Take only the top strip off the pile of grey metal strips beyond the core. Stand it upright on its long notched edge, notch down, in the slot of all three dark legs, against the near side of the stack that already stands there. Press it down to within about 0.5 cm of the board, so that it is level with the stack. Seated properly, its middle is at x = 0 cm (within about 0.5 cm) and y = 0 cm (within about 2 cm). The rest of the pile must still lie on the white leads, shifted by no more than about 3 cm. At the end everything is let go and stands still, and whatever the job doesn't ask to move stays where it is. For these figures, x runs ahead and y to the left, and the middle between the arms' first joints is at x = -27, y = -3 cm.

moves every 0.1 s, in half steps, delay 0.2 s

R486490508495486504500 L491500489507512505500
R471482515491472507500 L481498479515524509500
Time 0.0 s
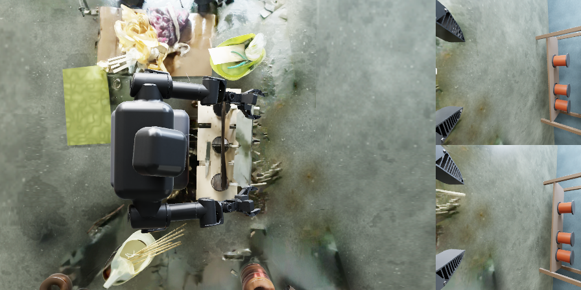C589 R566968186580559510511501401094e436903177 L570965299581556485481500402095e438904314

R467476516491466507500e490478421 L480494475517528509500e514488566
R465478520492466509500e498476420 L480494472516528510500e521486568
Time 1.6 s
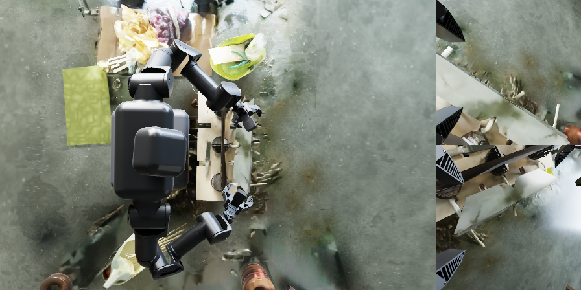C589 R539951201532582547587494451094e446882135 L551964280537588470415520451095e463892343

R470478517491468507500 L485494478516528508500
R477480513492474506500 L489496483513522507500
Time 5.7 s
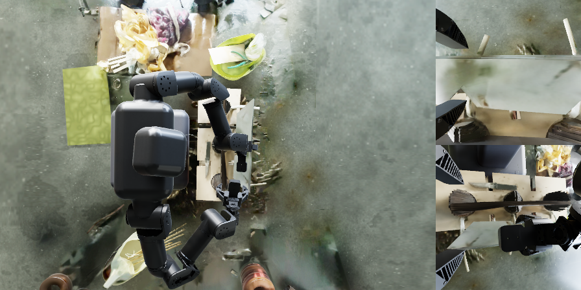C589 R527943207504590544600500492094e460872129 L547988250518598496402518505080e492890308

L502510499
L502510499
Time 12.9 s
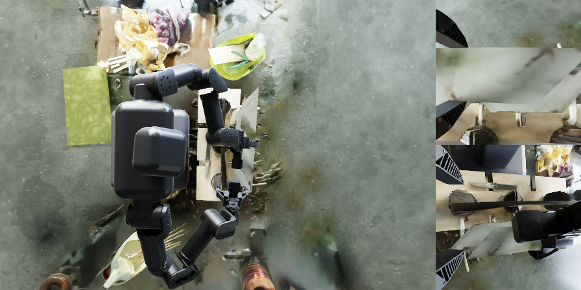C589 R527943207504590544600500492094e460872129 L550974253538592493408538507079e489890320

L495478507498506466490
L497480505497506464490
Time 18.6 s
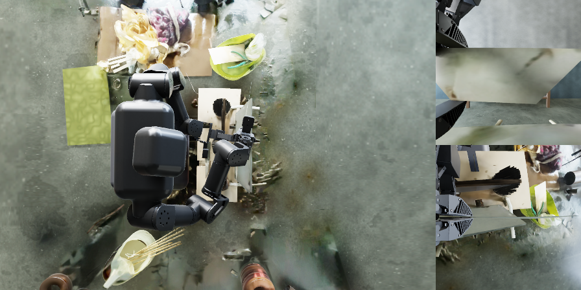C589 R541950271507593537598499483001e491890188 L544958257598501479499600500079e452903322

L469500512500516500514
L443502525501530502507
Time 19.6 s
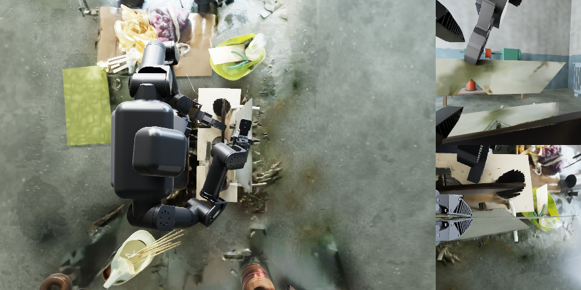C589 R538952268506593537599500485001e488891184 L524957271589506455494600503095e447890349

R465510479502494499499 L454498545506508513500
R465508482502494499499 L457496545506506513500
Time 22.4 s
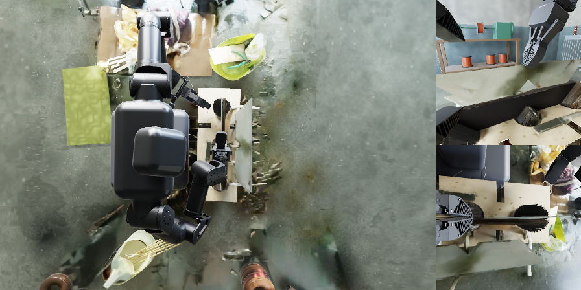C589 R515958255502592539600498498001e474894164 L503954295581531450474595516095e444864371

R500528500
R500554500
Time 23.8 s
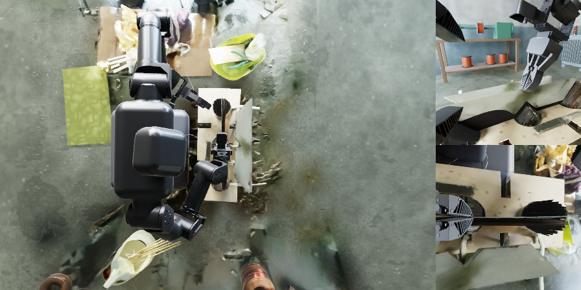C589 R516977255502592539600499499001e469897167 L503954295581531450474595516095e444864371

R504510499
R504506499
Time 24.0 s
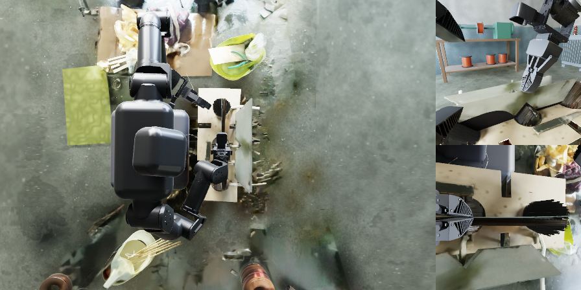C589 R516978255502592539600499499001e469897168 L503954295581531450474595516095e444864371

R504502499
hold
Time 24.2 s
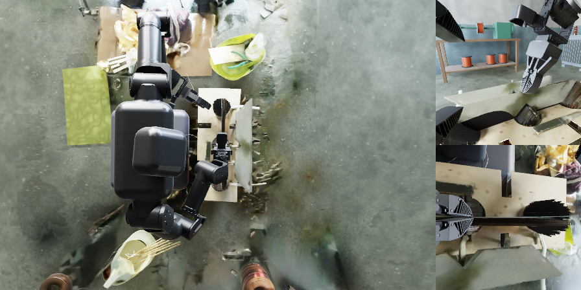C589 R516979255501592539600499499001e469897168 L503954295581531450474595516095e444864371

hold
hold
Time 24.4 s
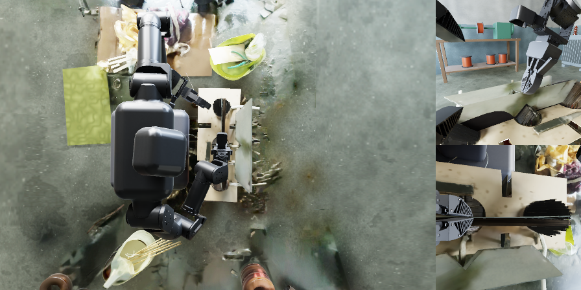C589 R516979255501592539600499499001e469897168 L503954295581531450474595516095e444864371

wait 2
R502500499500500500514
R502500499500500500508
R500494503500500500505
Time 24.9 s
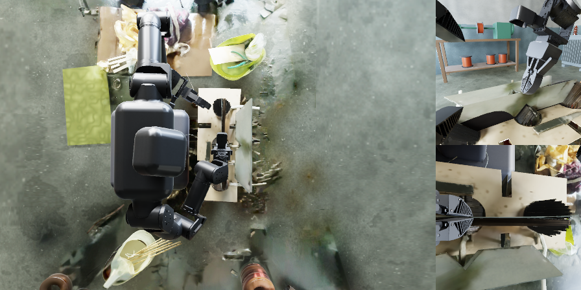C589 R516979255502592539600499499002e469897168 L503954295581531450474595516095e444864371

R497490505
R492492509500498500491
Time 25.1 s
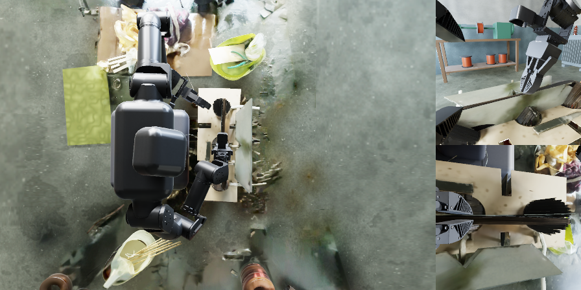C589 R517979255502592539600498498008e469897168 L503954295581531450474595516095e444864371

R485496510500498500492
R482498509
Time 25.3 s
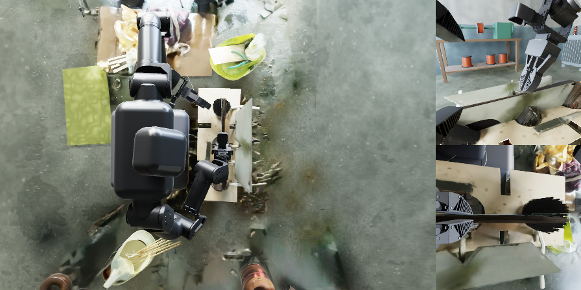C589 R517977256503592539600498498006e469897168 L503954295581531450474595516095e444864371

R485502507
R488504502
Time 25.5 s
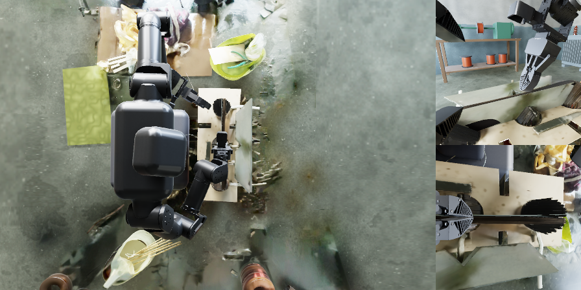C589 R516977256503592539600497498000e469897168 L503954295581531450474595516095e444864371

R492504499
R492504499
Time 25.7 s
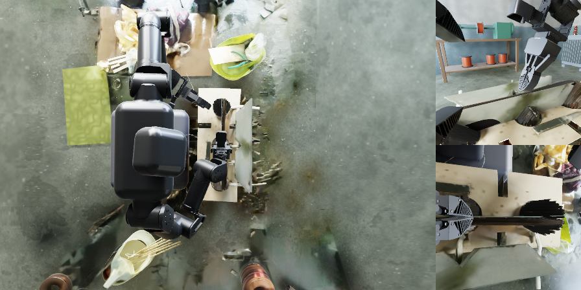C589 R516977257503592540600497498000e469898169 L503954295581531450474595516095e444864371

R492504499
R492504499
R493502501
R494502499
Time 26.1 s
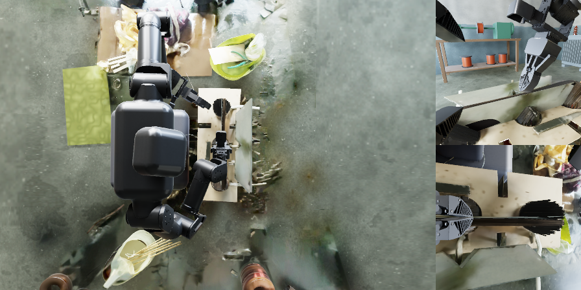C589 R515977257503592539600498499000e469898169 L503954295581531450474595516095e444864371

hold
hold
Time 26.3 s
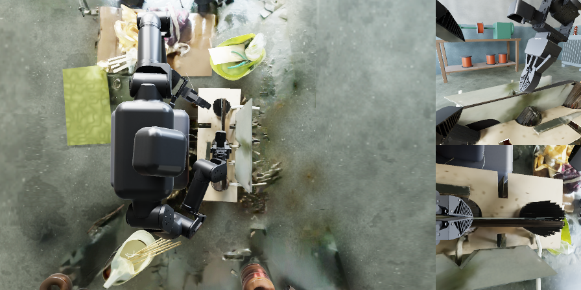C589 R515977257503592539600498499000e469898169 L503954295581531450474595516095e444864371

hold
hold
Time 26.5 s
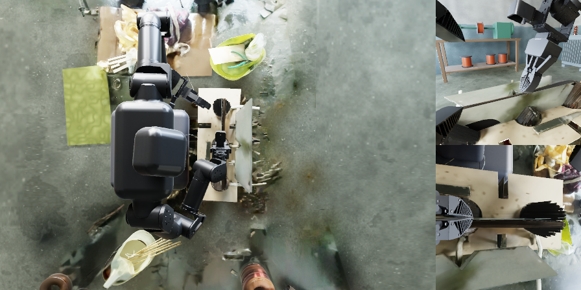C589 R515977257502592539600498499000e469898169 L503954295581531450474595516095e444864371

R500502500
R500506500
R500508500
R501508502
R501506502
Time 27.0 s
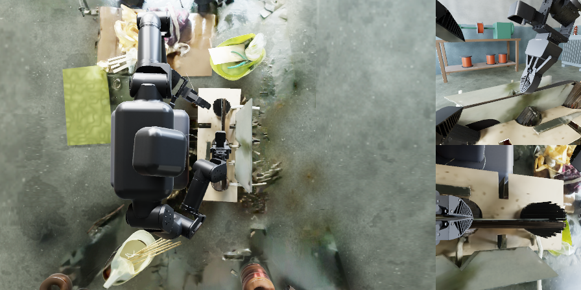C589 R514978257502592539600498499000e469898169 L503954295581531450474595516095e444864371

R501506502
R501508502
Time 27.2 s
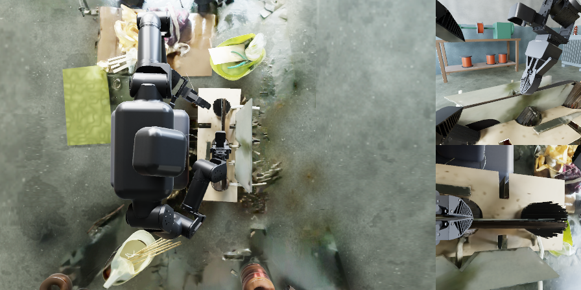C589 R514978257502592539600498499000e468898169 L503954295581531450474595516095e444864371

R501508502
R500500500
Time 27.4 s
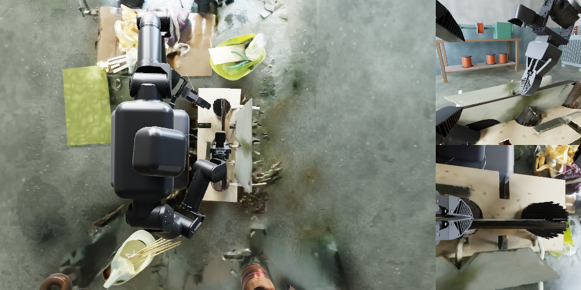C589 R514979257502592539600498499000e468898169 L503954295581531450474595516095e444864371

hold
hold
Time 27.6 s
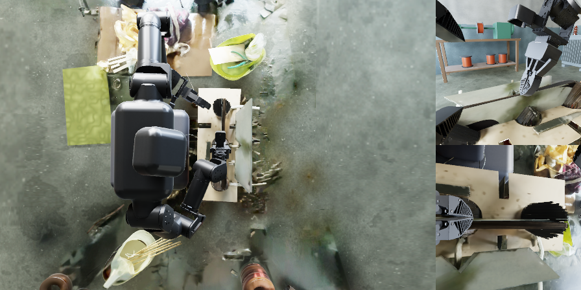C589 R514979257502592539600498499000e468898169 L503954295581531450474595516095e444864371

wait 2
R501466494500500500514
R501432489500500500512
R508418478502498499528
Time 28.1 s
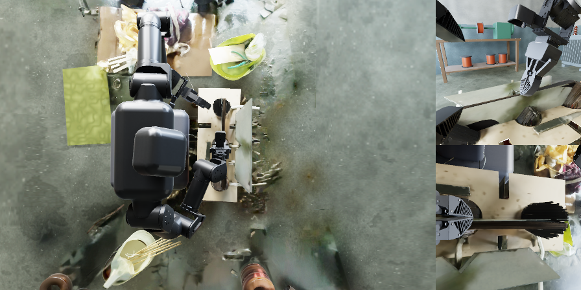C589 R514978257502592539600499499001e468898169 L503954295581531450474595516095e444864371

R509424467502498499522
R514434450500500497530
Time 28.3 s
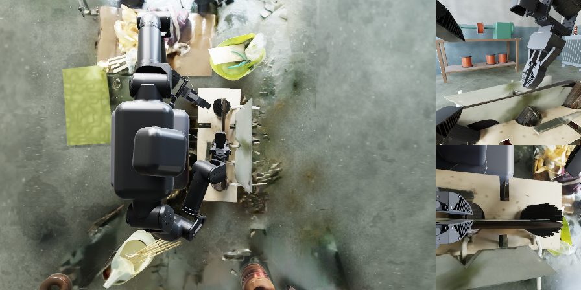C589 R514971255501592539600499499012e469896166 L503954295581531450474595516095e444864371

R519438444502500496521
R517458453502500499527
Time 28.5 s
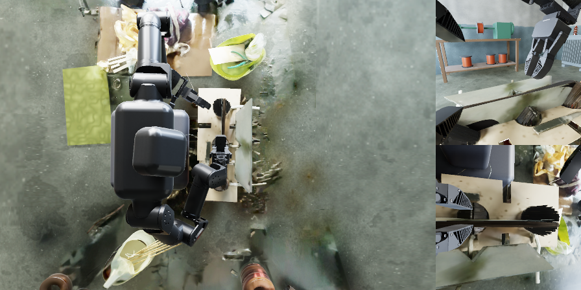C589 R514964250501592539600499499028e470894161 L503954295581531450474595516095e444864371

R513476469500500500519
R508486481500500500512
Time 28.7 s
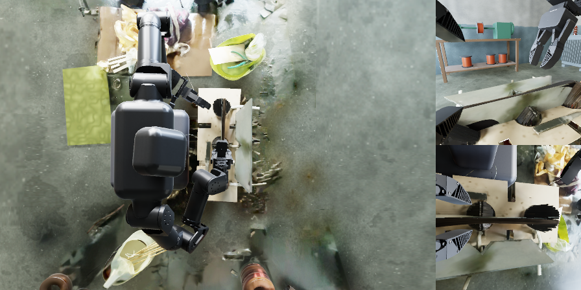C589 R516959245502592539600499499044e470892156 L503954295581531450474595516095e444864371

R508488484
R507488487
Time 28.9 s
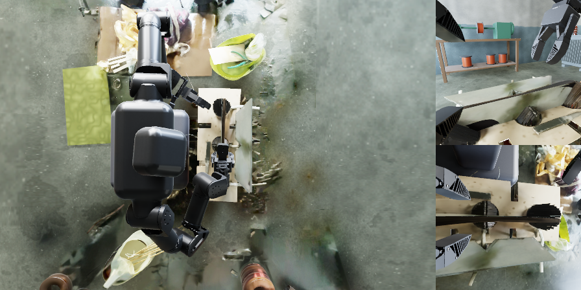C589 R516957242501592539600499499057e470890153 L503954295581531450474595516095e444864371

R506490488
R506492488
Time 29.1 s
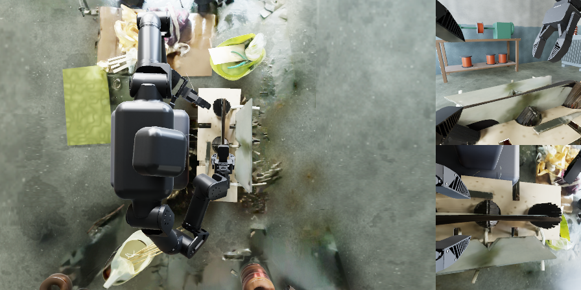C589 R517956240502592539600499499059e470889152 L503954295581531450474595516095e444864371

R504492489
R504492489
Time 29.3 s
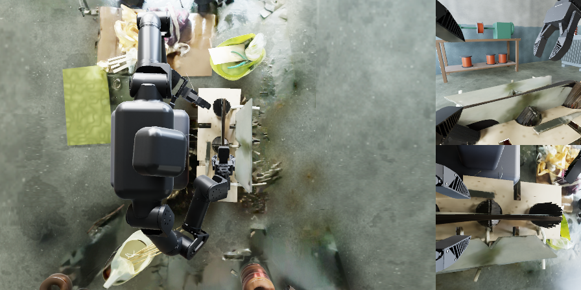C589 R517955239502592539600499499059e470889151 L503954295581531450474595516095e444864371

R502494496
hold
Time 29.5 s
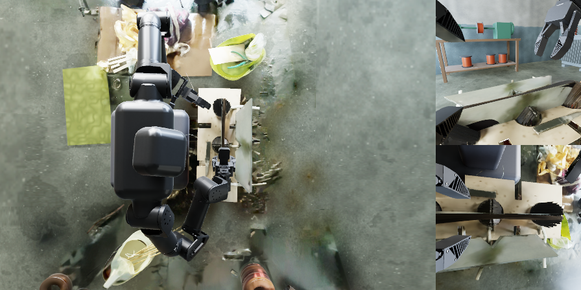C589 R518955237502592539600498499059e470888150 L503954295581531450474595516095e444864371

hold
hold
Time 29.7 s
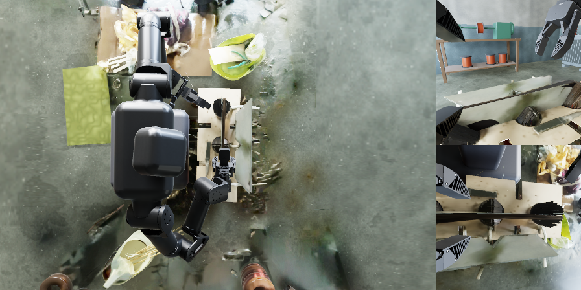C589 R518955237502592539600498499059e470888149 L503954295581531450474595516095e444864371

hold
hold
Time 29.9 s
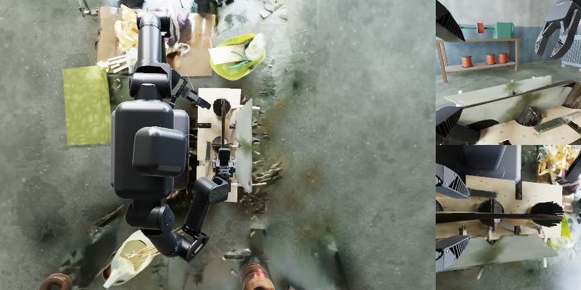C589 R518955237502592539600498499059e470888149 L503954295581531450474595516095e444864371

hold
hold
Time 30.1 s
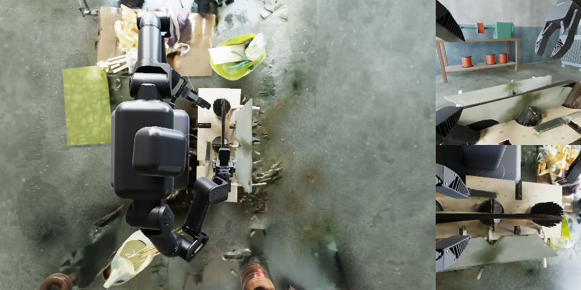C589 R518954237502592539600499499059e470888149 L503954295581531450474595516095e444864371

hold
hold
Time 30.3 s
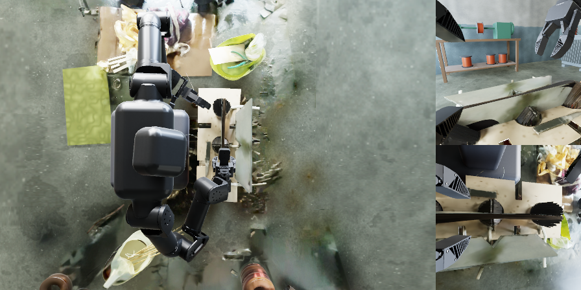C589 R518954237502592539600499499059e470888149 L503954295581531450474595516095e444864371

hold
hold
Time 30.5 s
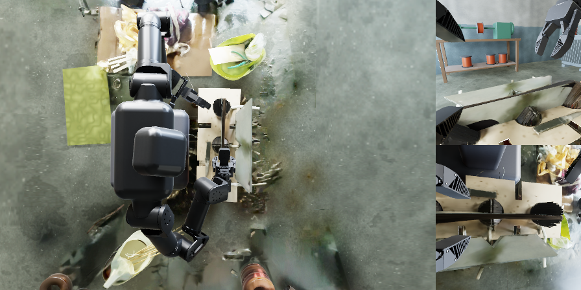C589 R518954237502592539600499499059e470888149 L503954295581531450474595516095e444864371

hold
hold
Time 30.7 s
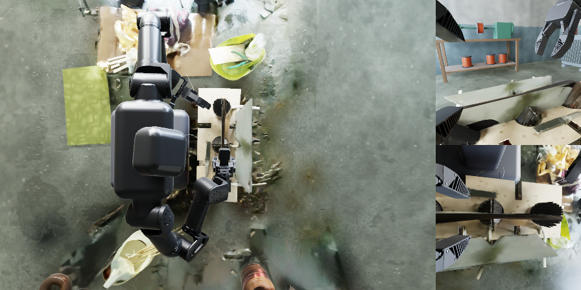C589 R518954237502592539600499499059e470888149 L503954295581531450474595516095e444864371

done
